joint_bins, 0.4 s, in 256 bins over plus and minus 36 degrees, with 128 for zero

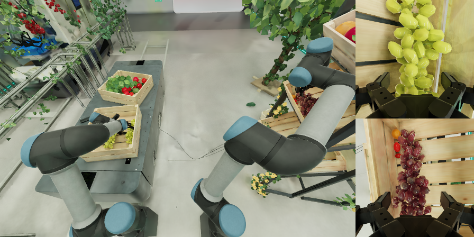R joints -225 -69 58 -103 -111 -38, 543 -727 489, 2 -52 -85, -21 -84 51, 83. L joints -164 -58 102 -131 -130 6, 579 396 70, 13 -63 -76, 16 -75 64, 85. Camera -53 -35 978, 65 4 -76, 3 -100 -3

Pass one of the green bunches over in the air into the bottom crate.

128 128 128 128 128 128 250 128 128 127 130 128 130 135
